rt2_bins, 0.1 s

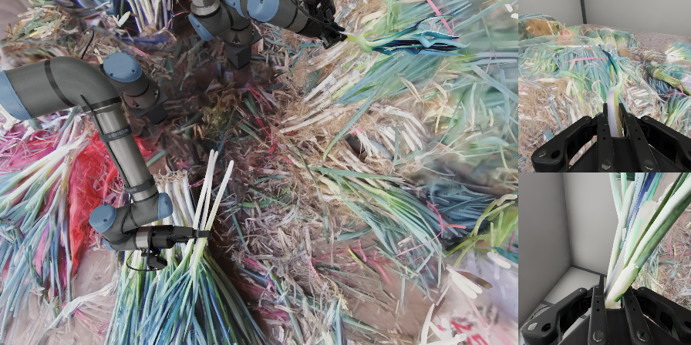R 693 -373 438, 58 80 15, 31 -4 -95, 22. L 471 322 612, 40 76 -51, 89 -46 1, 21. Camera 779 -277 1342, -16 17 -97, 62 79 4

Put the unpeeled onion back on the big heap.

0 128 128 128 128 128 128 195 125 164 134 131 128 141 197
